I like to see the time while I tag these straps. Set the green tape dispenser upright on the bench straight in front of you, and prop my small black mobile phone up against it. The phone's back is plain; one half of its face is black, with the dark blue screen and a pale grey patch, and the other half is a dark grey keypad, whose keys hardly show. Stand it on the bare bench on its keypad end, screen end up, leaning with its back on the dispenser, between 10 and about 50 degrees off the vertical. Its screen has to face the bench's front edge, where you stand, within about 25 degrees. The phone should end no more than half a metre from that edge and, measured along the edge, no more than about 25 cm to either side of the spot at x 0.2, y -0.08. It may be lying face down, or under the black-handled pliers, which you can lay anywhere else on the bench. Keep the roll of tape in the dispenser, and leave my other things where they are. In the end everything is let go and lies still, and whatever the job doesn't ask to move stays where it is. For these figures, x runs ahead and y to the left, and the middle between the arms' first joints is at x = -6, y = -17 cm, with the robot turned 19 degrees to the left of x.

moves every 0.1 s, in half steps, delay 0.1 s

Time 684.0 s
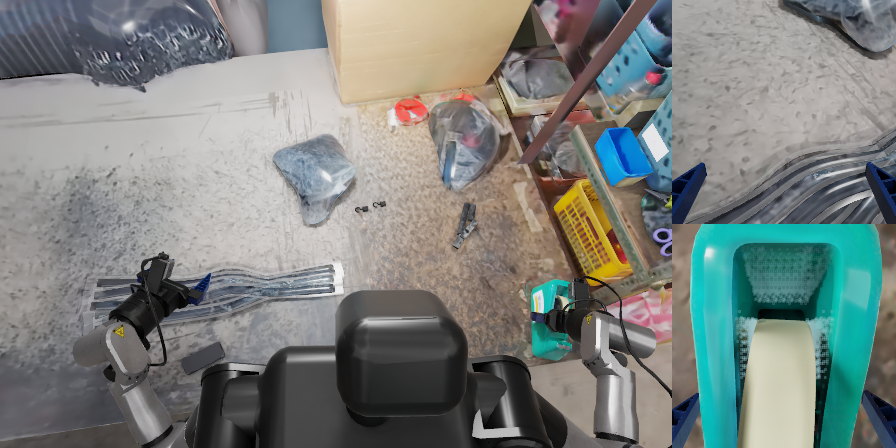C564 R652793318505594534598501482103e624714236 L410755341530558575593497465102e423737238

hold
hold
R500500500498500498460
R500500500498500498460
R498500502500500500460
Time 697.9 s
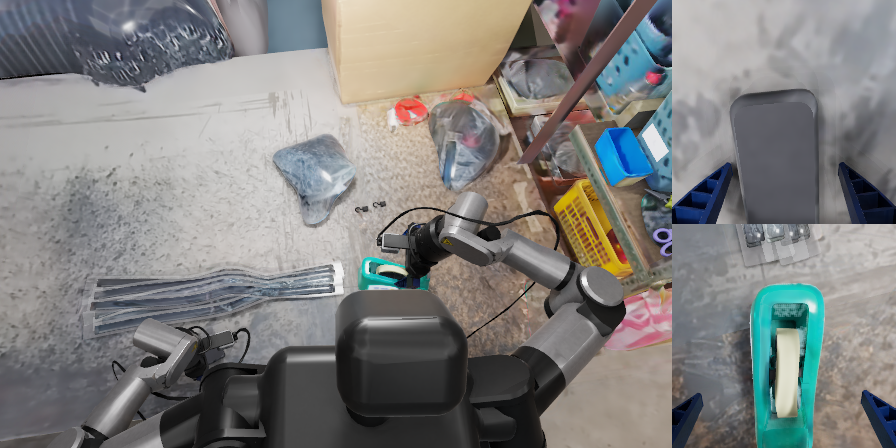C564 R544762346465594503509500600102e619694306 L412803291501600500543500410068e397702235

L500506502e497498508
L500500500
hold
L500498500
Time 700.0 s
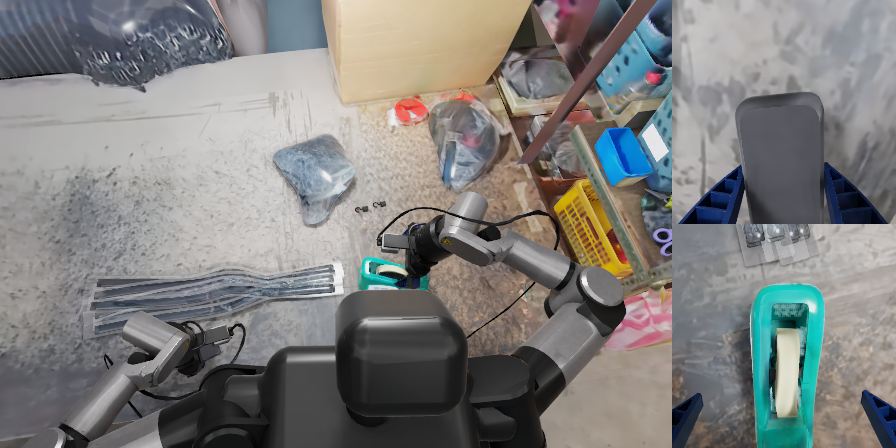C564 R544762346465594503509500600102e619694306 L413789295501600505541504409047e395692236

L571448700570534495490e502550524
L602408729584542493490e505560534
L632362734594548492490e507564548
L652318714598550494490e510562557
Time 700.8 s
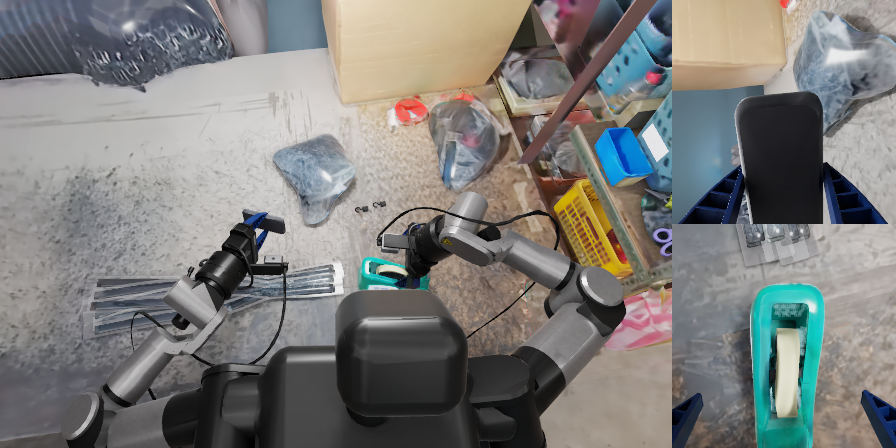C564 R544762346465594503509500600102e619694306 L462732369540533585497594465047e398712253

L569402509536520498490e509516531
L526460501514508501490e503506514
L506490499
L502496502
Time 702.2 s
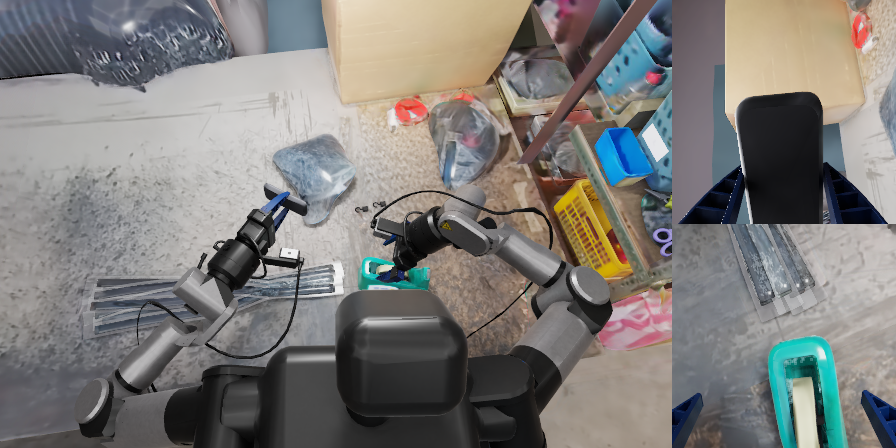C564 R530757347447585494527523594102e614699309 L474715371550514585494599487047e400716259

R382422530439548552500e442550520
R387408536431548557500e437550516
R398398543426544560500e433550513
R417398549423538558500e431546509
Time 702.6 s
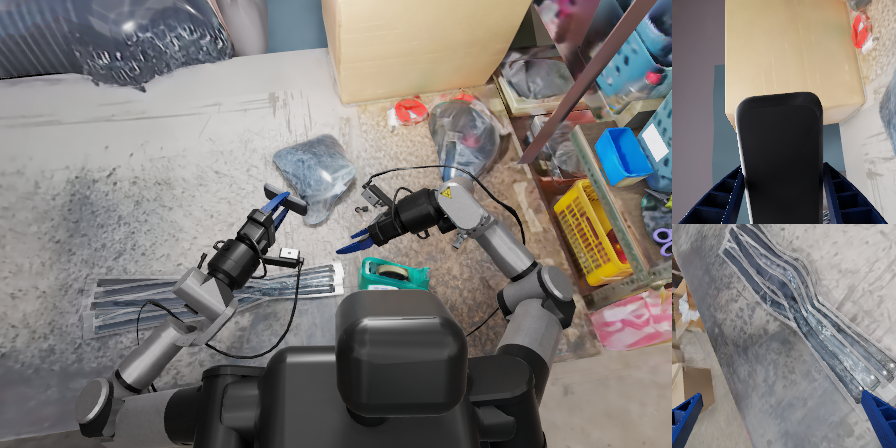C564 R506739353416551484534574558102e602709313 L474715371550514585494599487047e400716259

R435404551423530556500e432540507
R455418551431524551500e438534502
R473436547440518542500e450526499
R484454540455512531500e462518500
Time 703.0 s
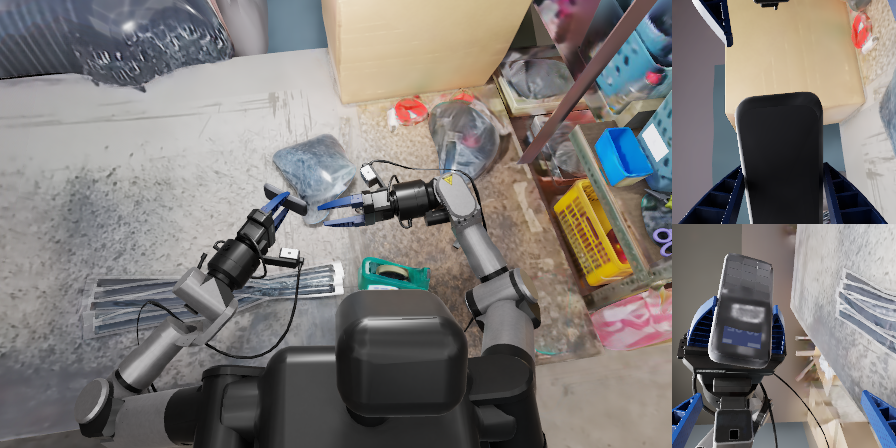C564 R494719362401506487506600504102e589717314 L474715371550514585494599487047e400716259

R493476527474508519500e476510498
R497490510491504509500e490504499
hold
hold
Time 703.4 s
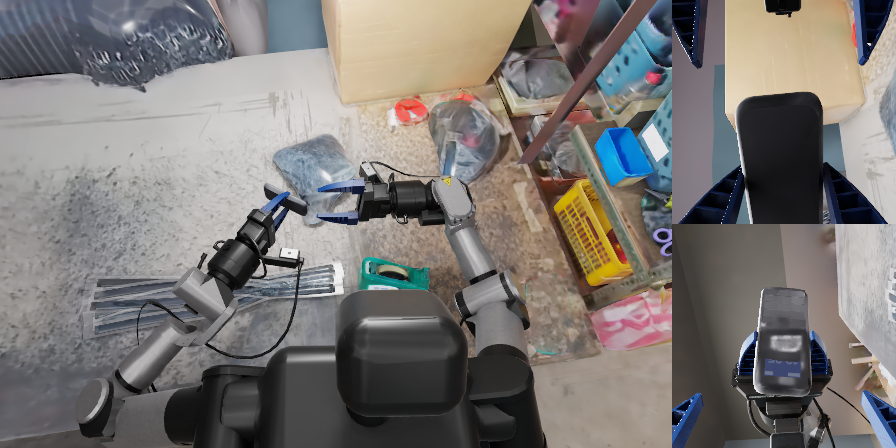C564 R492714367401493492494599488102e585719314 L474715371550514585494599487047e400716259

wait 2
R468500499e482500506
R411498495e453502511
R396494488e445500512
R444492488e468500505
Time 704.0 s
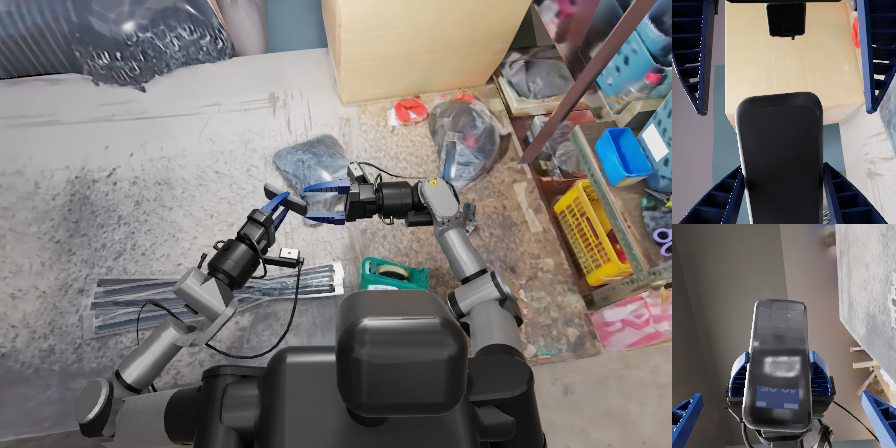C564 R482714366401493493494599488102e581720314 L474715371550514585494599487047e400716259

R488498497
hold
hold
hold
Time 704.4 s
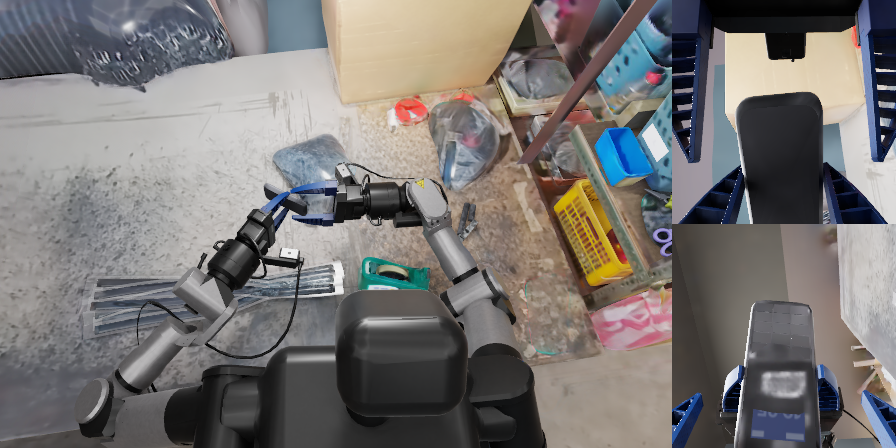C564 R477714365401493492494599488102e577720315 L474715371550514585494599487047e400716259

hold
R500500500500500500460
R500500500498500500460
R500500500498500500460
R500500500500500500460
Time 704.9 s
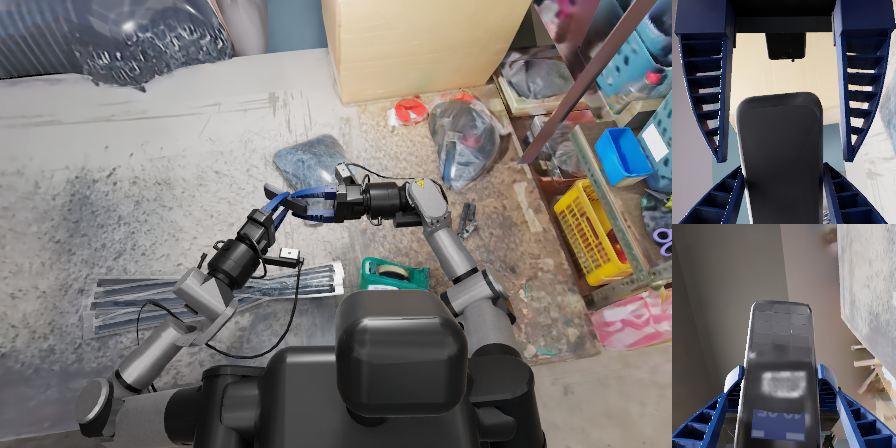C564 R477714365401493492494599488063e577720315 L474715371550514585494599487047e400716259

R500500500500500500460
R500500500500500500460
R500500500500500500460
R500500500500500500460
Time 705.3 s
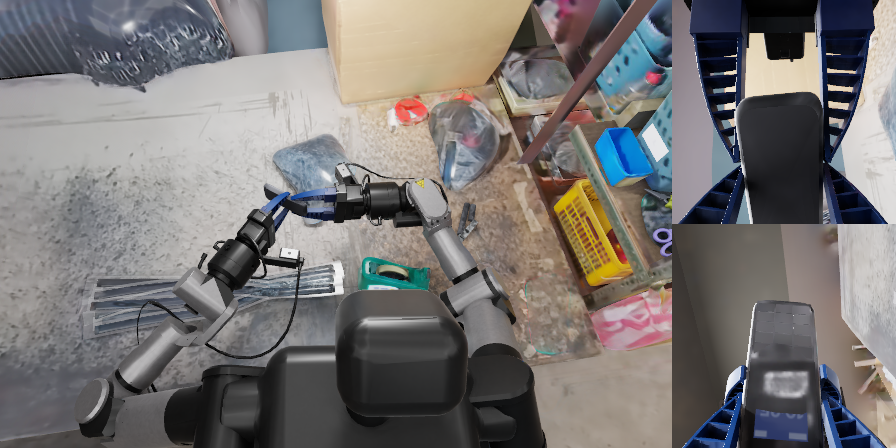C564 R477714365401492492493599487048e577720315 L474715371550514585494599487047e400716259

hold
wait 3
L500500500500500500531
L500500500500500500531
L500500500500500500526
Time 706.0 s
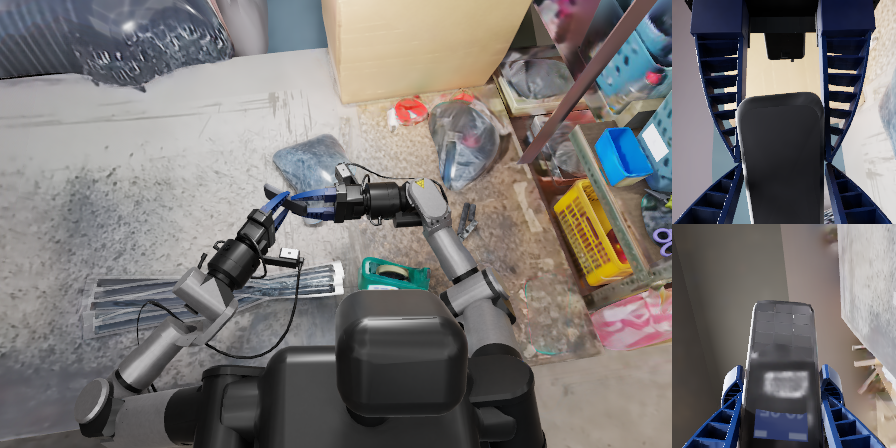C564 R477714366401493492494599488048e577720315 L474715371550514585494599487061e400716259

L500500498500500500507
L500500498
L500502500
hold
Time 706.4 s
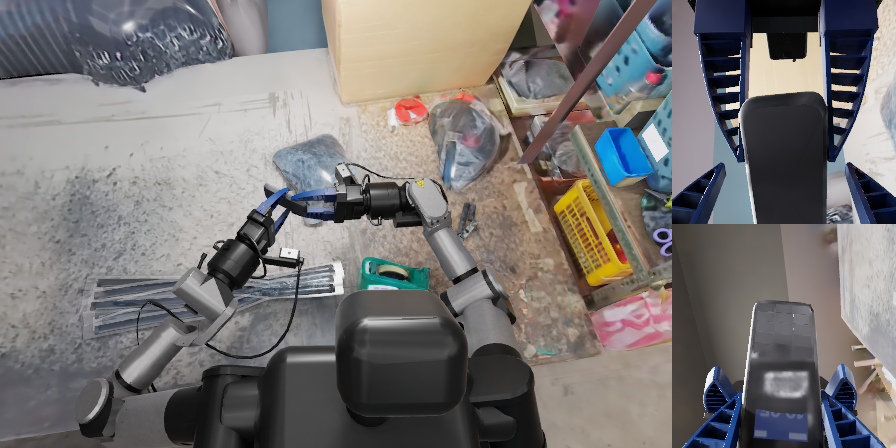C564 R477714366401493492494599487048e577720315 L474714371550514585494599487077e400716258

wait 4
L481500506500494498500e503504492
L427498517500480498500e503506474
L362496528500464498500e505506453
L316496525500454500500e506504439
L302496510498452502500e507500435
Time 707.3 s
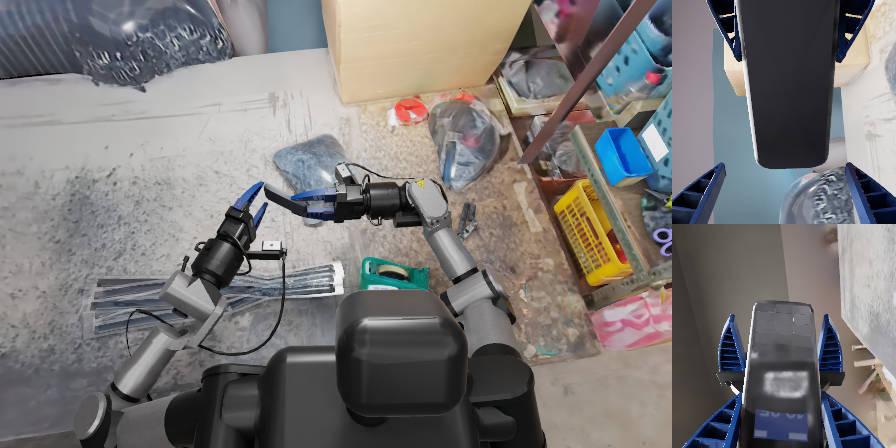C564 R477714366401493492494599487048e577720315 L454713375535513593498599487077e400716252

L322496494498456502500e508496443
L382496488500470502500e506496461
L451500493500488500500e502498482
L488502499
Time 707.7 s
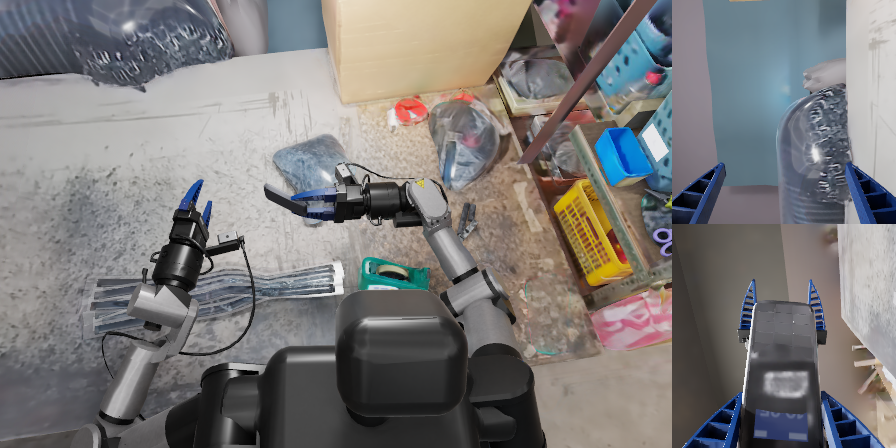C564 R477714365401493492494599487048e577720315 L425713375510514599500599486077e402716243

hold
hold
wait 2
R497504494504498498490e500498502
R488514477517494490490e502494504
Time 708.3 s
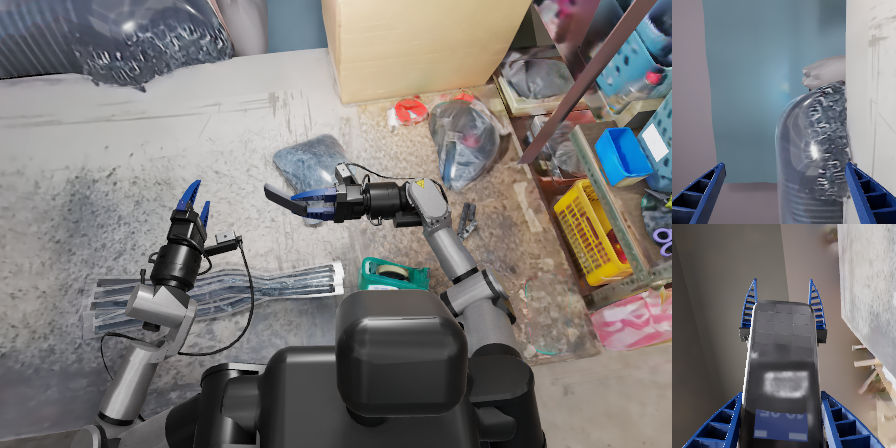C564 R477714365401493492494599488048e577720315 L424713375510514599500599486077e402716242

R477528456536486482490e503486510
R471542435554476474490e504480516
R474562418567468469490e506474518
R483578409579460466490e508470519
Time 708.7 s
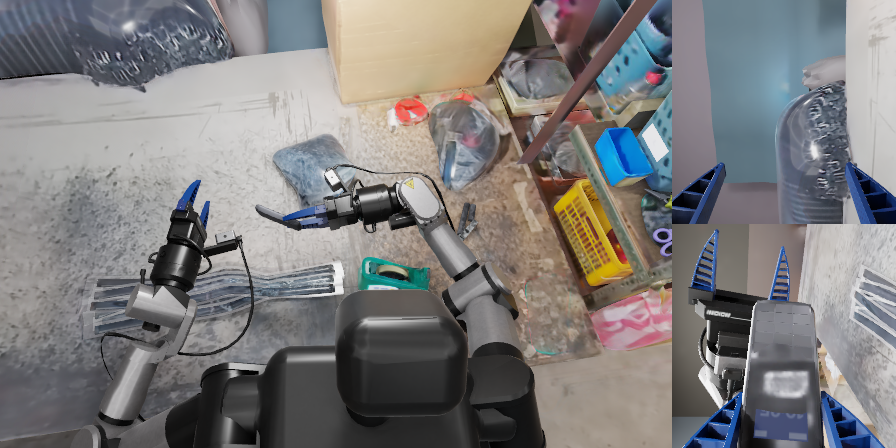C564 R473722355403512481508598519048e578717317 L424713375510514599500599486077e402716242

R499598410589450463490e508466521
R520610416595440464490e508460521
R543620425595432462490e512458521
R568624441595422462490e512456521
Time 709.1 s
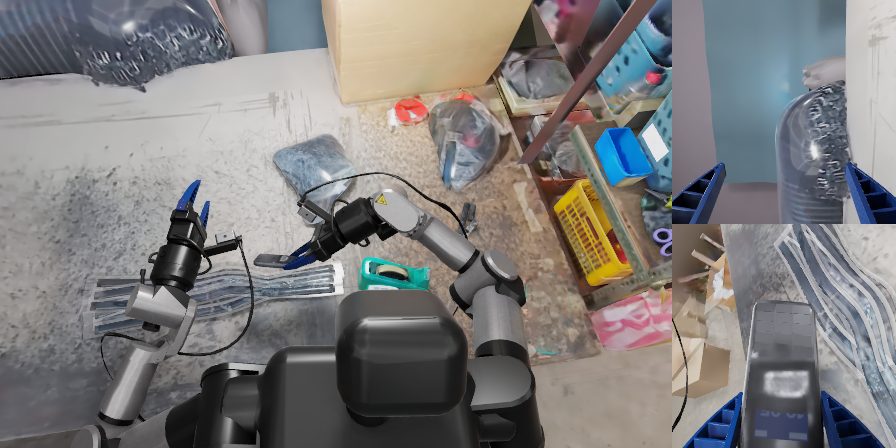C564 R475745338422554468510560579048e580710321 L424713375510514599500599486077e402716242

R588616459591414465490e514454519
R604606477585410463490e516454516
R614592490577408462490e516452514
R617574500569406465490e517452512
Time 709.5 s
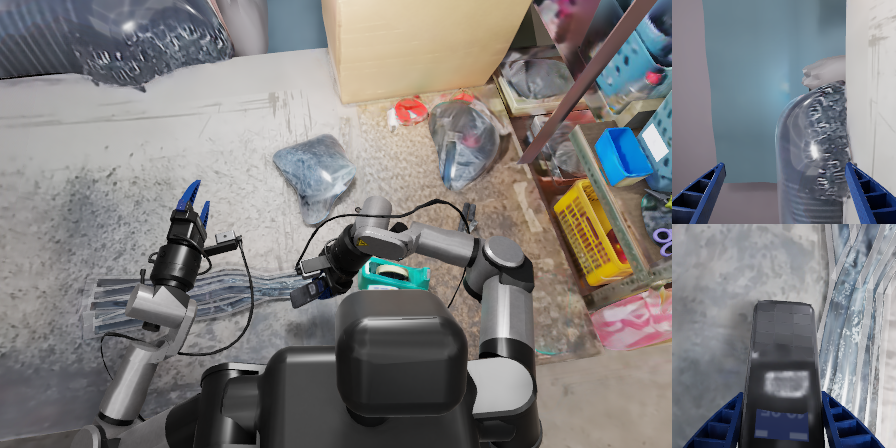C564 R494769331460589479459503591048e583701324 L424713375510514599500599486077e402716242

R618558510559408466490e519454510
R612542513549414465490e517458506
R600528514541420466490e515460505
R588518511531428471490e515464505
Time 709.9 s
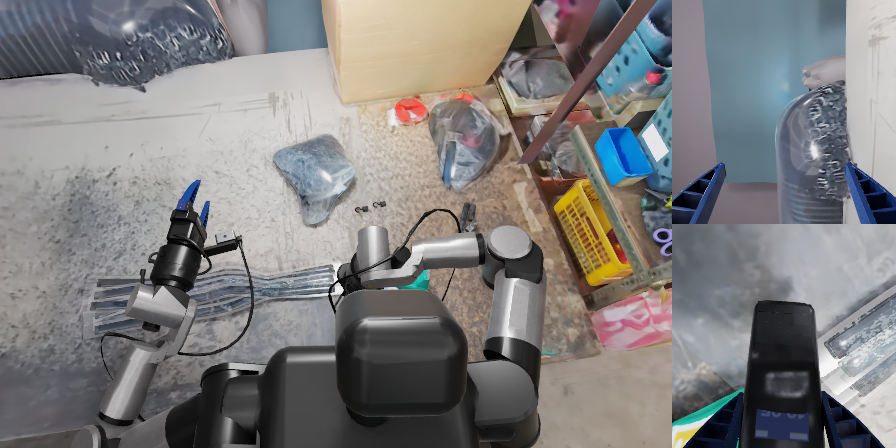C564 R518781334491599504410490542048e586692326 L424713375510514599500599486077e402716242

R573510509524440475490e514468503
R559504506518452480490e512474501
R541500504513466485490e508482501
R524500504507480489490e504490500
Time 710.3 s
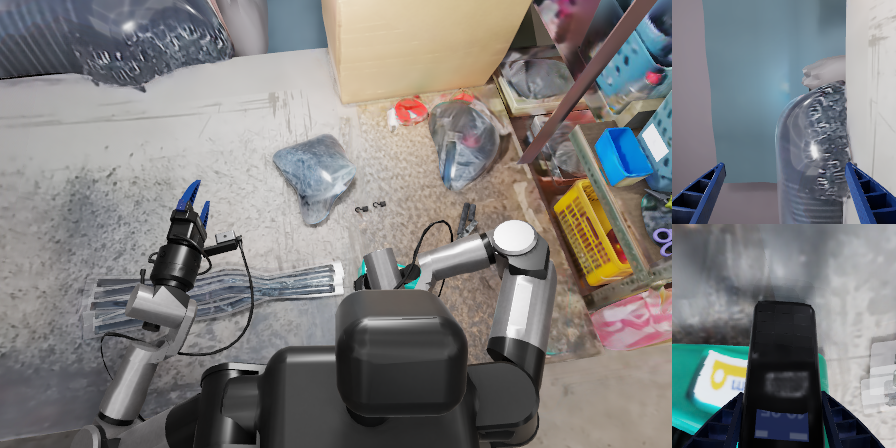C564 R532783336503598519400502501048e589687326 L424713375510514599500599486077e402716242

R508500501502492496490e502494500
hold
hold
hold
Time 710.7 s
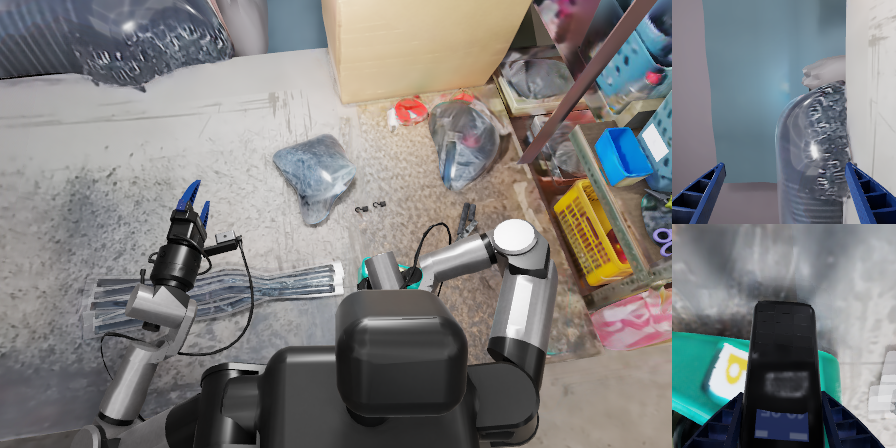C564 R534783337505598521400506496048e589686326 L424713375510514599500599486077e402716242

hold
R502500504
R503502506
R501502508
R501502508e490480505
R501504508e490476505
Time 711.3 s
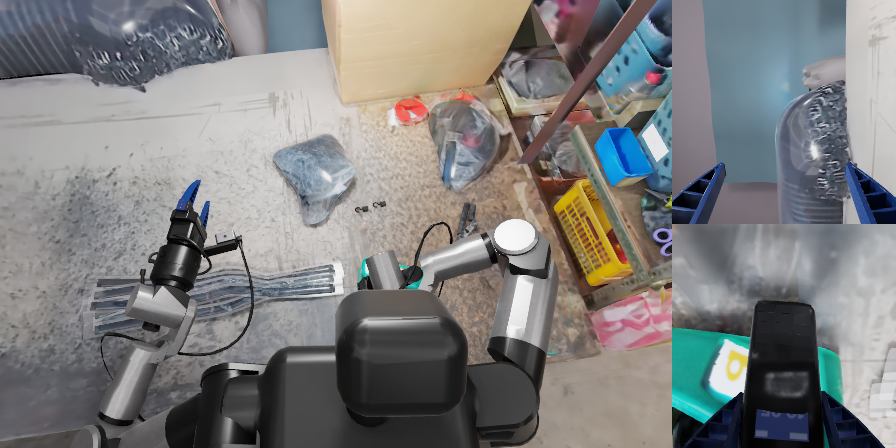C564 R534783337504598520400505495048e589685326 L424713375510514599500599486077e402716242

R503502510
R503504508502500500490
R501504506
R500504504
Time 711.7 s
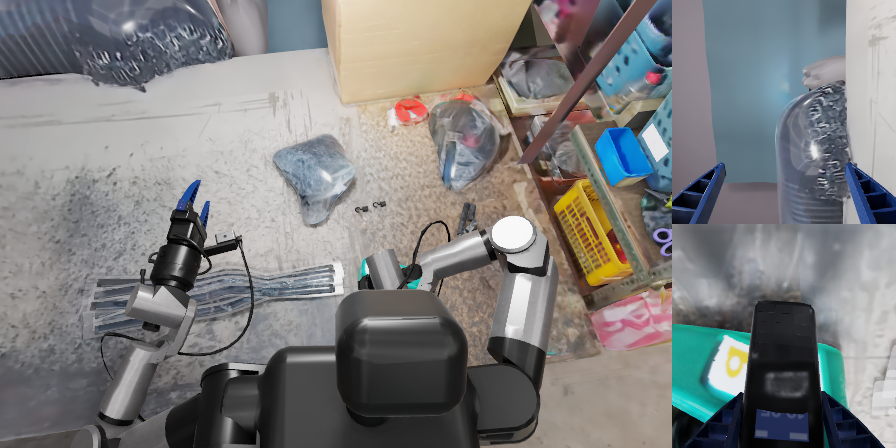C564 R534784339504598521400506495048e588683327 L424713375510514599500599486077e402716242

R500506500
R500508498
R500508498
R500508500
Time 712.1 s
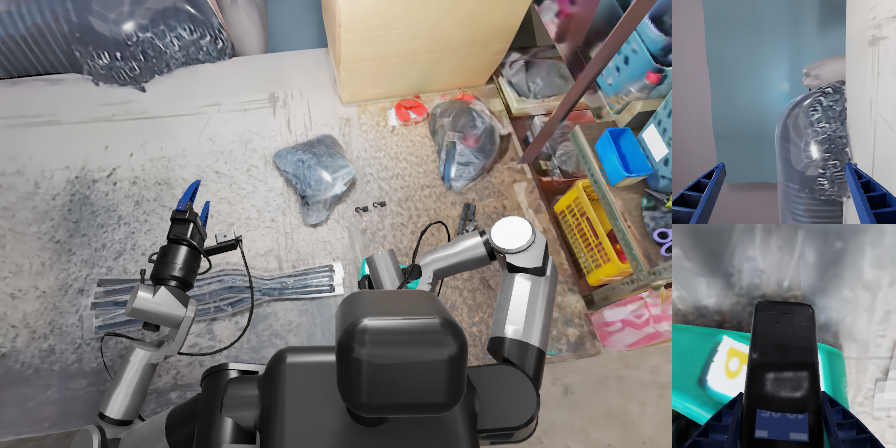C564 R534784339504598522400506495048e588683327 L424713375510514599500599486077e402716242

R500508500
R500500500
R500500500
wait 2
R500500500500500500532
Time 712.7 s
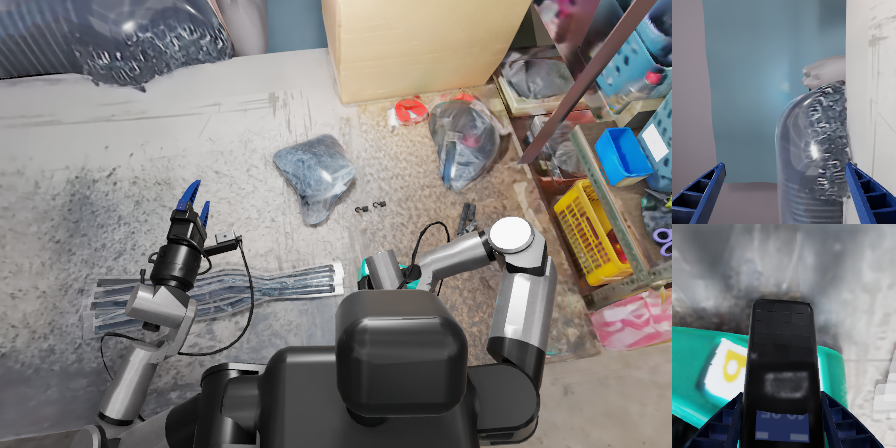C564 R534785339504598521400505495047e588684327 L424713375510514599500599486077e402716242

R500500500500500500532
R500500500500500500526
R500500502500500500507
hold
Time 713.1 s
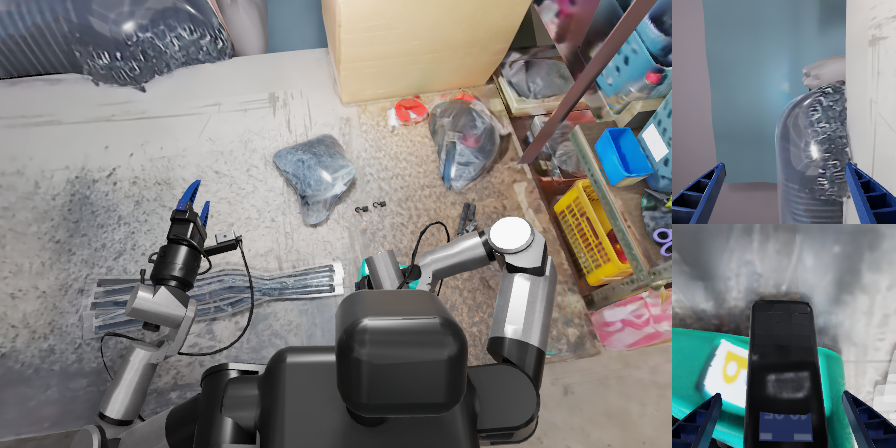C564 R534785339504598521400505495077e588683327 L424713375510514599500599486077e402716242

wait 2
R500460482
R502420462
R495402450
R495400450e494410497
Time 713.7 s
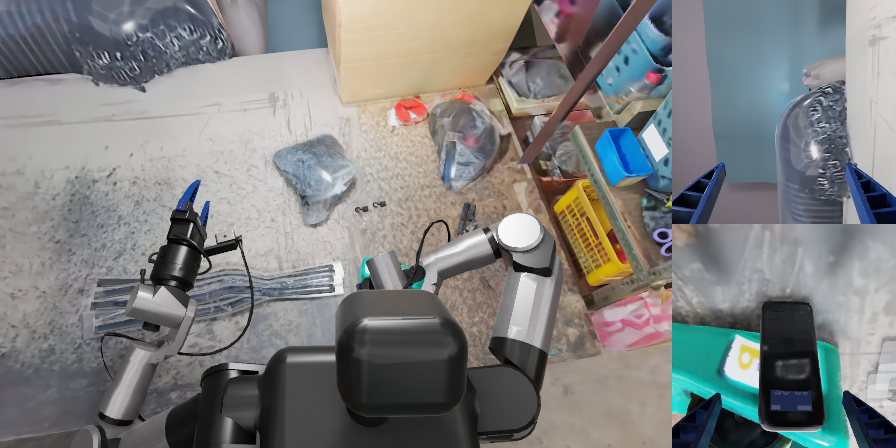C564 R535775334505598521400506496077e589678327 L424713375510514599500599486077e402716242

R495440470e490434497
R498480496
R502500496
R502500496
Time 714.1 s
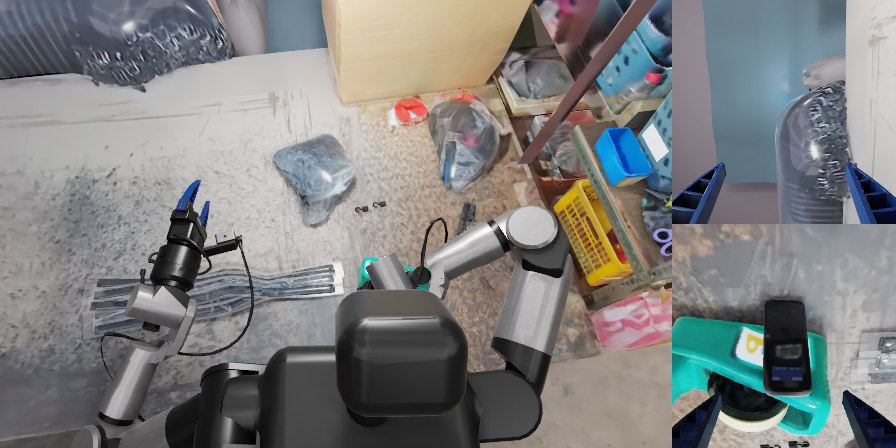C564 R534765330504598522400505496077e588668326 L424713375510514599500599486077e402716242

R502502496
R499502494
R500500496
hold
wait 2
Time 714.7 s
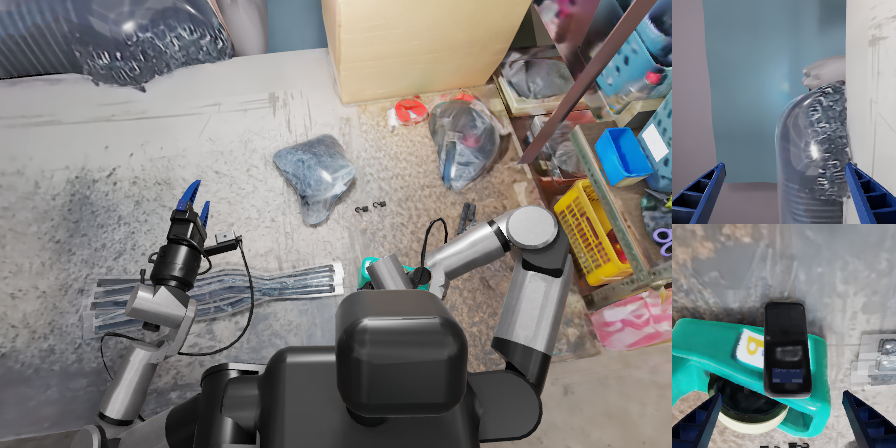C564 R534765329504598521400505495077e588668326 L424713375510514599500599486077e402716242

hold
hold
hold
hold
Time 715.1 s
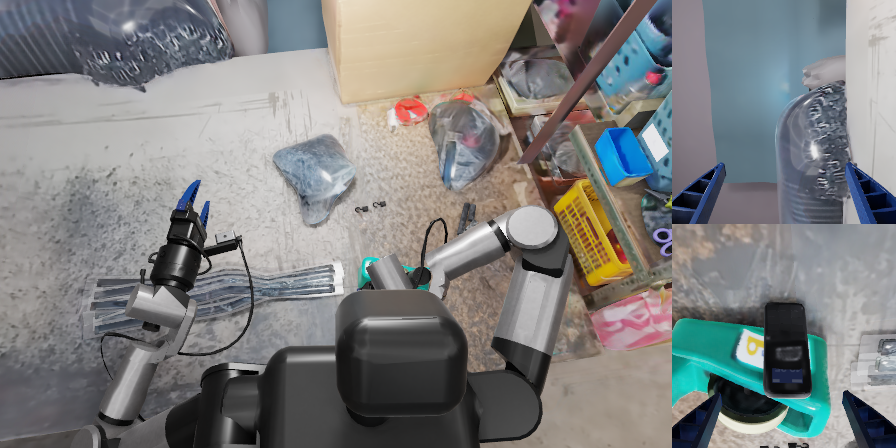C564 R534765329504598521400505495077e588668326 L424713375510514599500599486077e402716242

hold
hold
hold
hold
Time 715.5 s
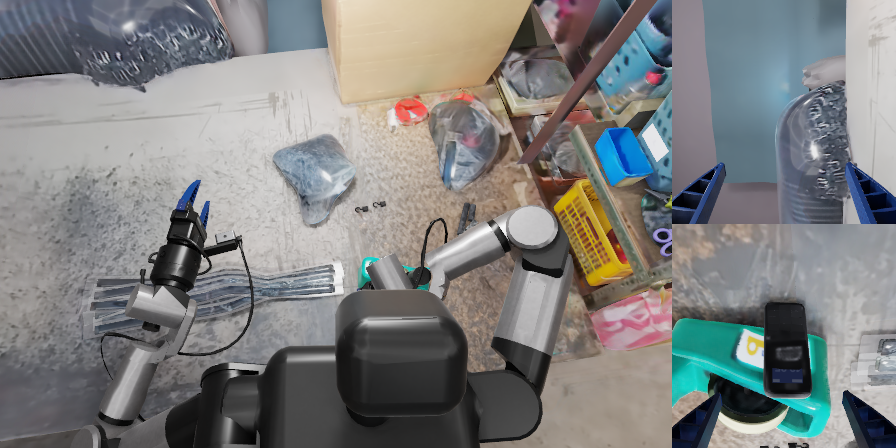C564 R534765329504598521400505495077e588668326 L424713375510514599500599486077e402716242

hold
hold
hold
hold
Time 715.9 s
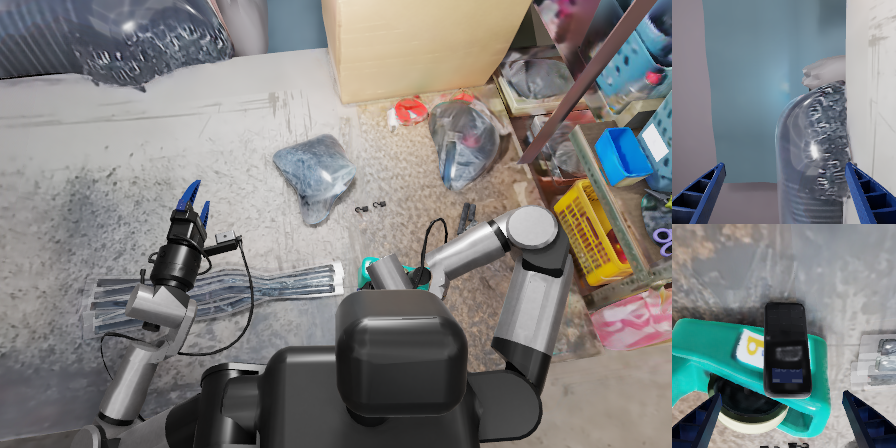C564 R534765329504598521400505495077e588668326 L424713375510514599500599486077e402716242

done
